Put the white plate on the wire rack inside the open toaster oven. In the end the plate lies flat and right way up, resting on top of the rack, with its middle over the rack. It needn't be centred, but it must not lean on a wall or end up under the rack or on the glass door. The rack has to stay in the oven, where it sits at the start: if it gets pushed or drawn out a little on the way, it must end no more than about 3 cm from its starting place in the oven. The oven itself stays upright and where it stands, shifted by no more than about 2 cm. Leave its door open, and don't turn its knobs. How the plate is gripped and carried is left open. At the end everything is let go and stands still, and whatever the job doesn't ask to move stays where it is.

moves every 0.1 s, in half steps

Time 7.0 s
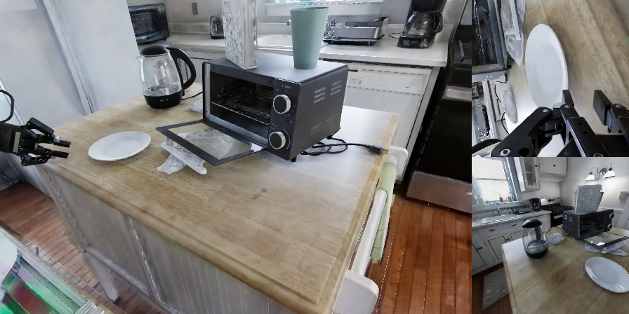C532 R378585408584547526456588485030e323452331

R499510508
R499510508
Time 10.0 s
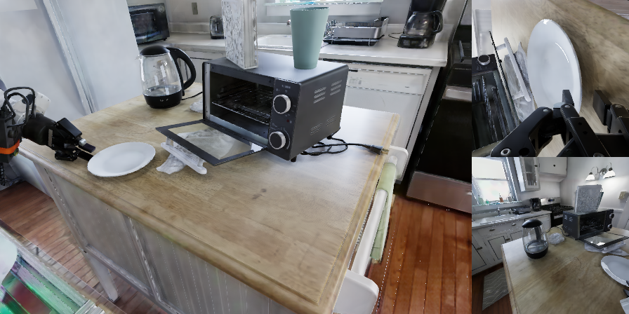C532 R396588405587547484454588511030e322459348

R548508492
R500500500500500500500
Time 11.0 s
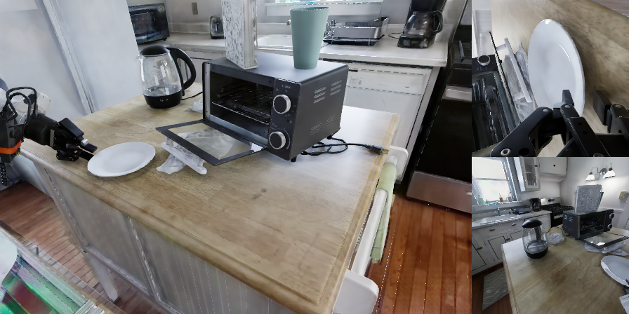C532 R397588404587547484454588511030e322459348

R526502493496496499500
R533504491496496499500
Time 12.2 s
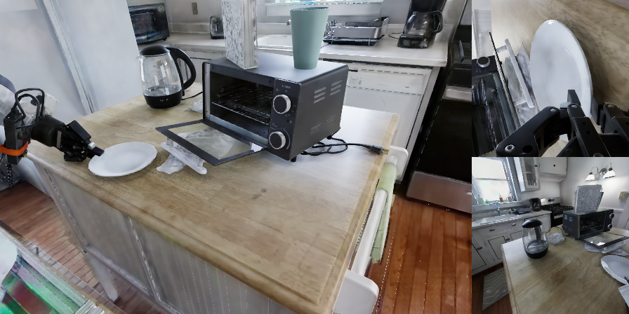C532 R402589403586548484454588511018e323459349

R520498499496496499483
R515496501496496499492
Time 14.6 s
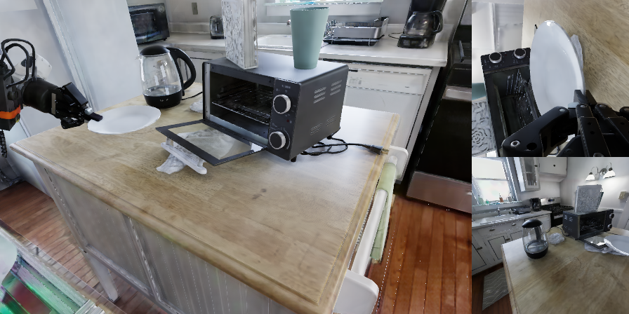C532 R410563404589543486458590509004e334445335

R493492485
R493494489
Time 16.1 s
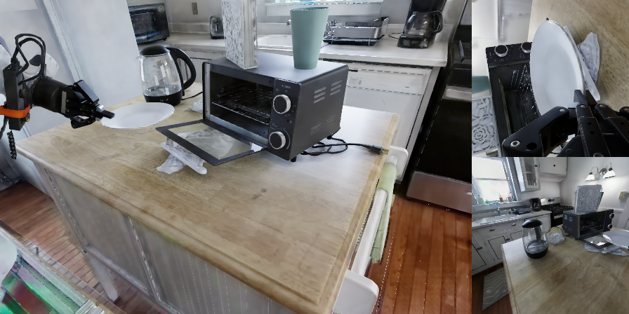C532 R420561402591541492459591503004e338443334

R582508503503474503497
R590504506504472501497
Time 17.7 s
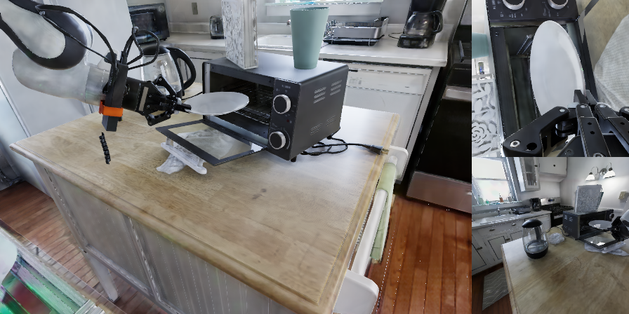C532 R467561411588541525461591488004e347449361

R567514561e589494547
R568514564
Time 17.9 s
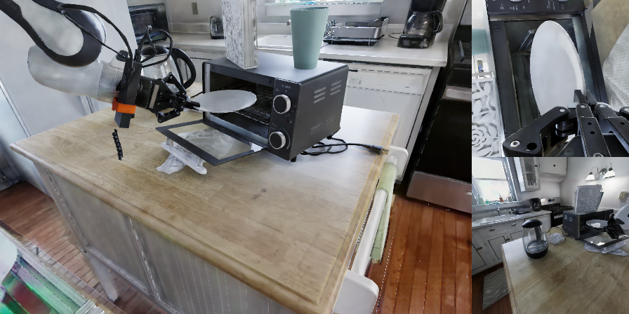C532 R472561415587541526460591488004e353448364

R559512559
R564512563
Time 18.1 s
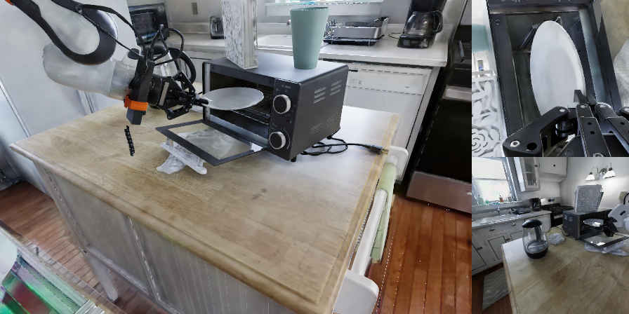C532 R477561419587541527460591490004e358449367

R566514563
R553518552494500504497
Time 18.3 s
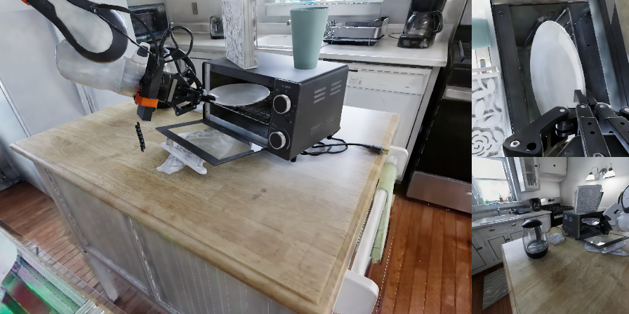C532 R482560424587540527461591491004e362449369

R553524548492500505497
R546528543491500507497e536540552
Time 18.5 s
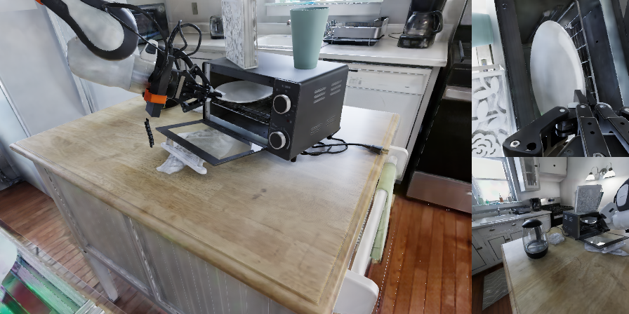C532 R485559426587540527461592492004e364450371

R541532539490500509497e532540551
R536534535490500509497
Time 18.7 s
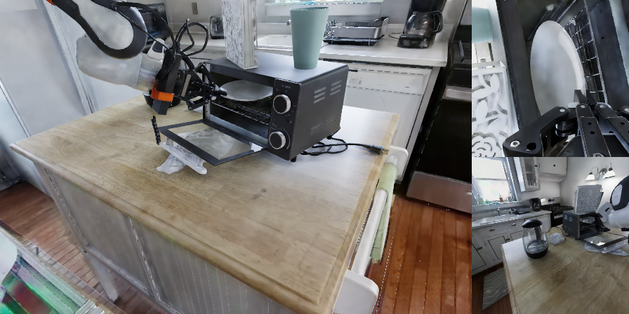C532 R489559430587541528460591491004e367452374

R530536528490500509497
R525536524490500509497
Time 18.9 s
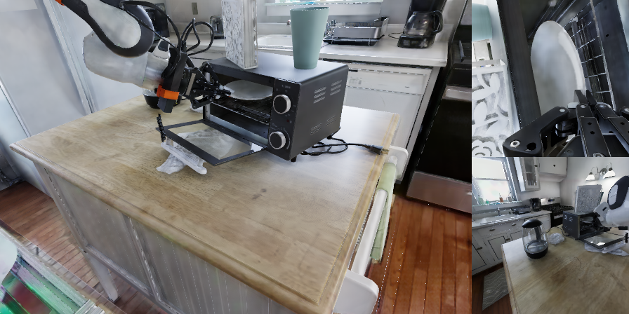C532 R491559431587541527460591491004e369453375

R519536522490500509497
R516536519491500507497
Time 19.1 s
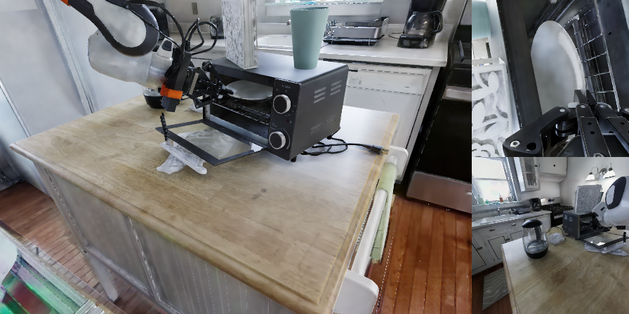C532 R493560433587542527459591491004e370454377

R510536514491500507497
R508540512491500507497
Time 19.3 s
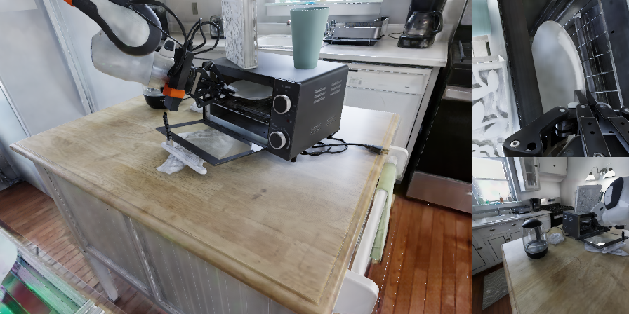C532 R494560434587542527459591491004e371455377

R507544509491500507497
R507544509491500507497
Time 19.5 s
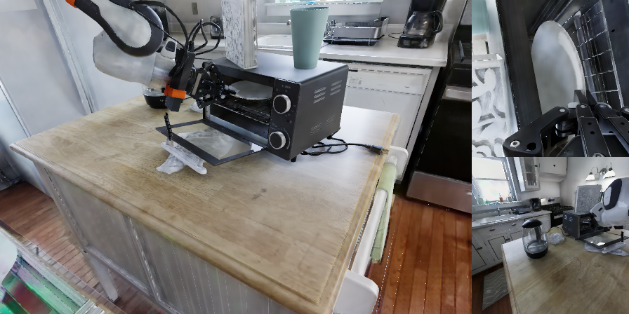C532 R494561434587542528460591490004e371456378

R506542507493502508497
R502538505493502508497
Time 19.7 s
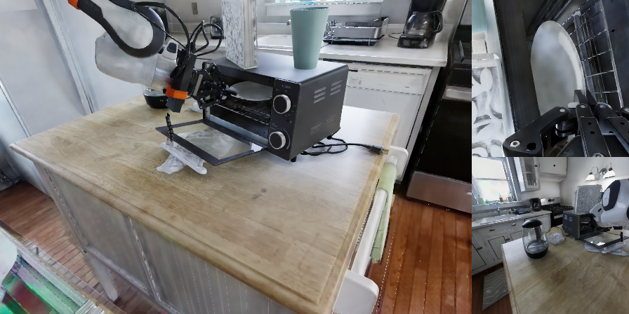C532 R495561435587542527460591489004e371457379

R501536503493502508497
R499534502495502509497
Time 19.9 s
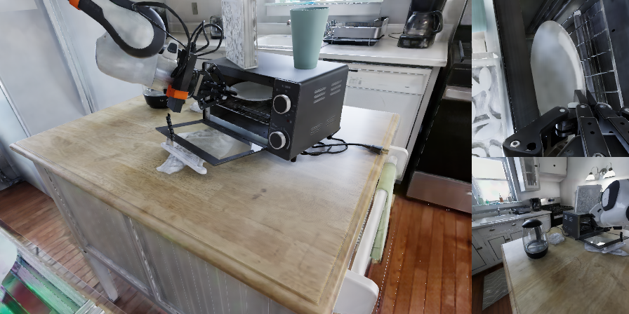C532 R495562435587542527460591489004e371457380

R499534502495502509497
R497532501495502509497
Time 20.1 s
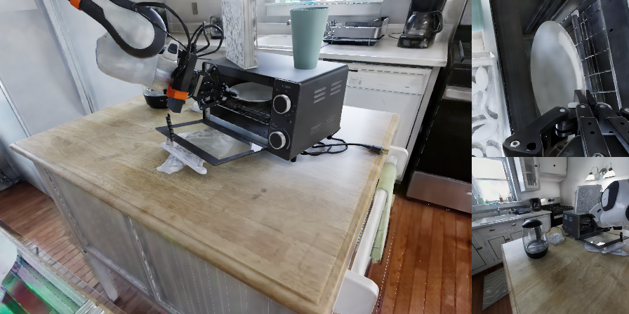C532 R495563435586543527459590488004e372457380

R500528500495502507497
R502520501
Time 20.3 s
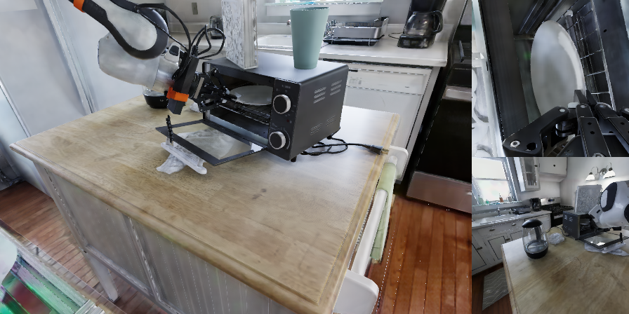C532 R495565435585545526457589488004e372459381

R502510501
hold
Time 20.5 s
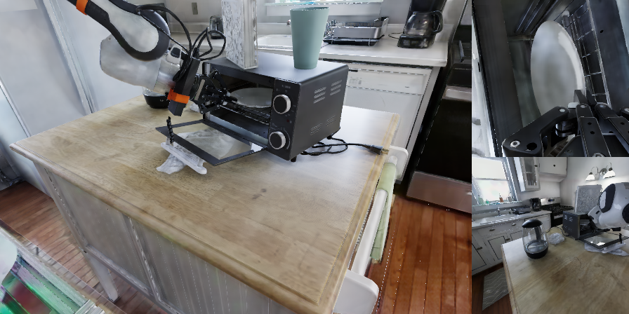C532 R495566435585546526456589487004e372460382

hold
R498496499
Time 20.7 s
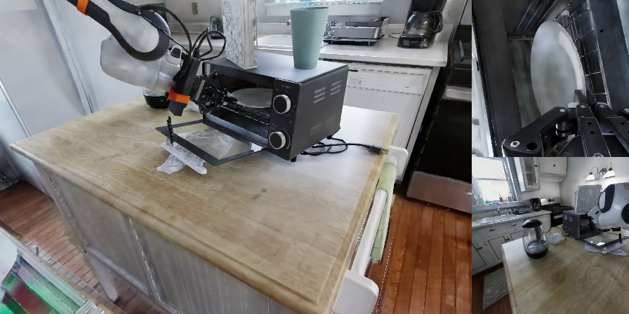C532 R495566435585546526456589487004e372460382

R498496499
R499496497
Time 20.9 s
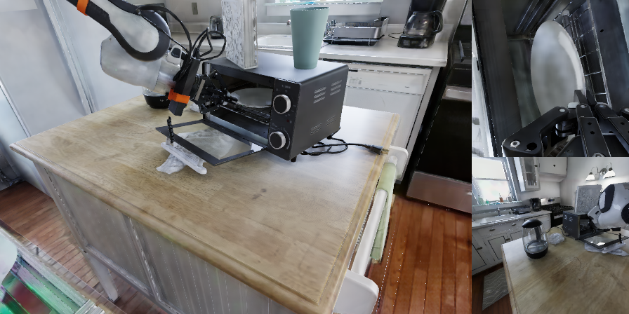C532 R495566435585545526456589487004e372460382

R499496497
R499496497
R499496497
R499496497
R499496497
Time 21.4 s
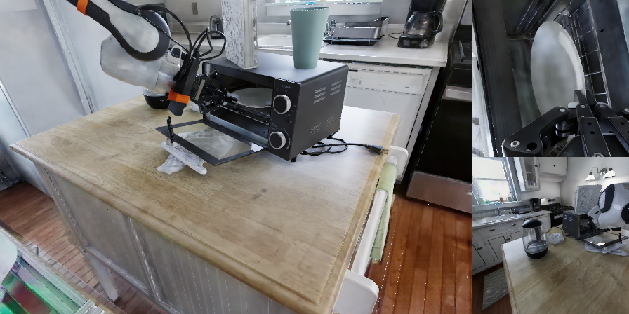C532 R495566435585545526456589487004e372460382

R499496497500500500517
R499496497500500500517
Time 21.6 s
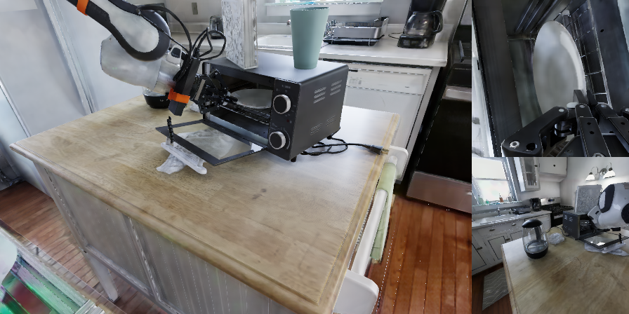C532 R495566435585545526456589487009e372460382

R499496497500500500515
R497498497500500500506
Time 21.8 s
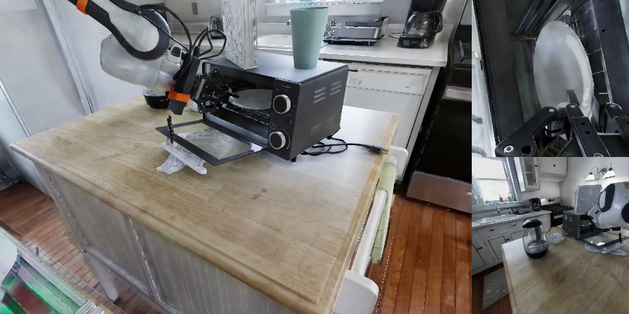C532 R495566436585545526456589487021e372460382

R497500497
R497502497
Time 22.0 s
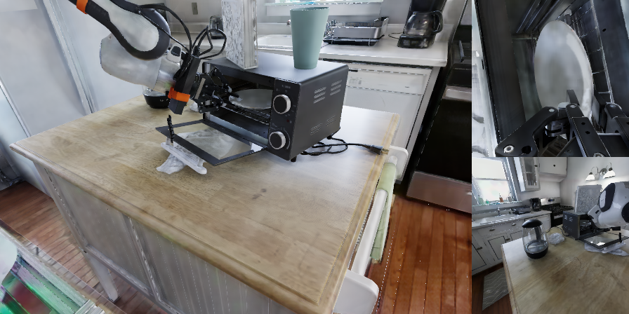C532 R495565436585545526456589487021e373459382

R497504497
R497502497
R496502499
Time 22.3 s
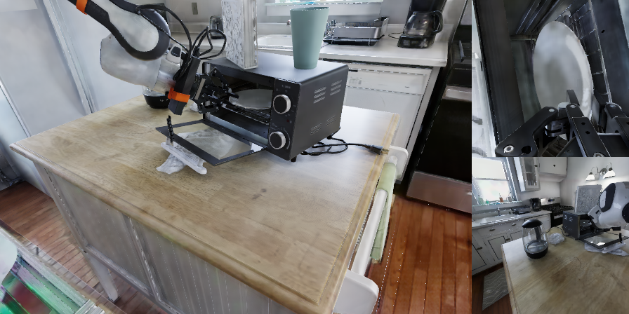C532 R495566435585546526456589487021e372459382

hold
hold
R484496498
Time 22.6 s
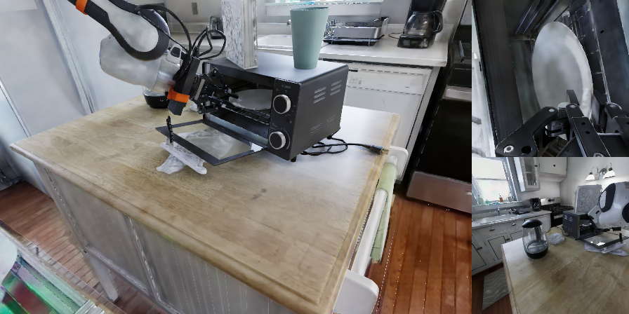C532 R495566435585546526456589487021e372459382

R471492493
R450486485
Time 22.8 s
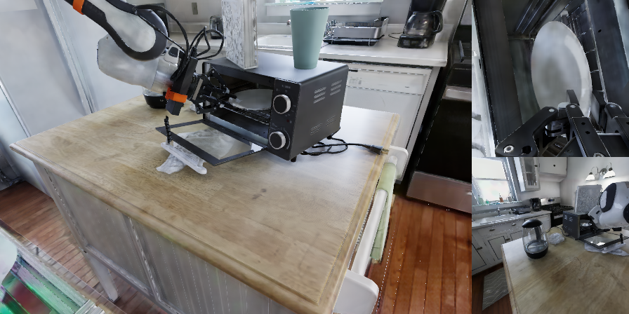C532 R493566435585546526456589487021e370459381

R435480480
R422472475501500498511
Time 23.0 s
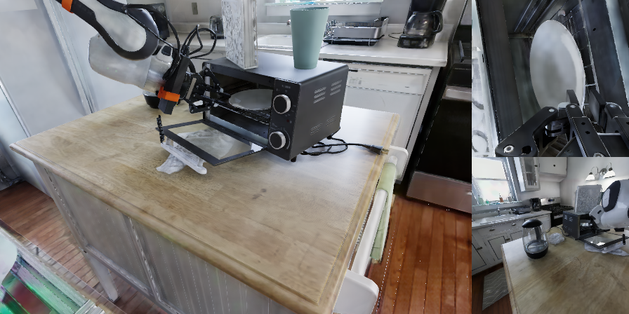C532 R488564434585546526456589487022e367457379

R415466470501500498511
R421466470501502498509
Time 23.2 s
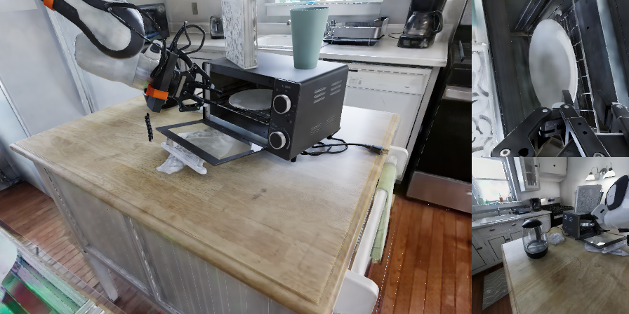C532 R481562432585546526456589486031e361455375

R417456466501502498540
R413448463501502498540
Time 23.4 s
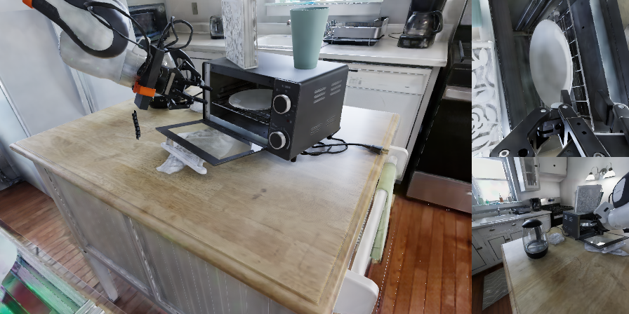C532 R477560431585546526456589487034e357453372

R423450467501500498540e431468423
R434460471500500500540e440478432
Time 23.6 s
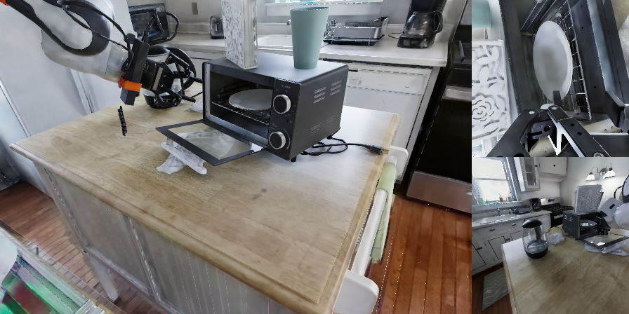C532 R470556429585545526457589487051e351451366

R463478480500500500537
R486488486500502500528
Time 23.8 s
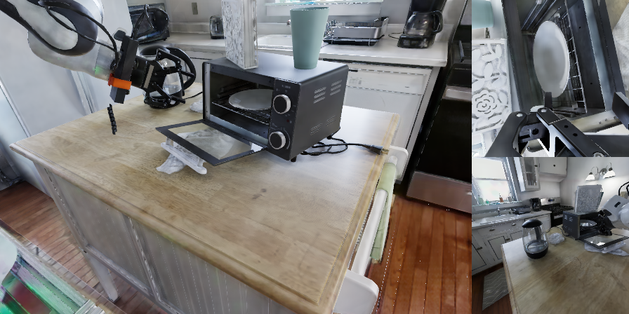C532 R465553427585545526457589487073e347449361

R500494494500502500519
R505494498500502500510
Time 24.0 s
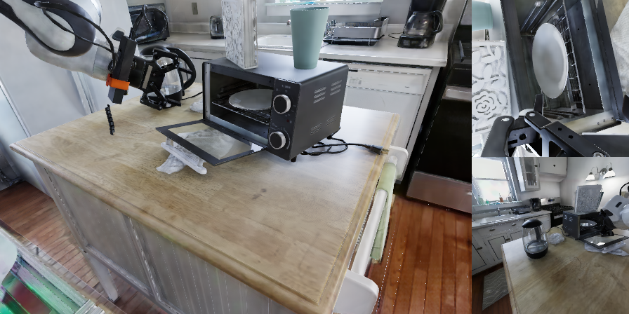C532 R465554426585546526456589487087e347449361

R506492500
R506492502
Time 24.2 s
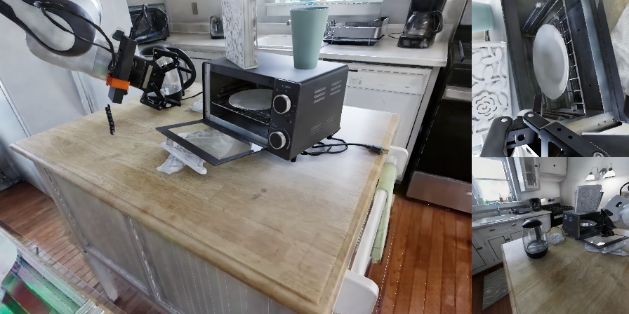C532 R465553426585545525456589487088e347449361

R503494503
R500496504
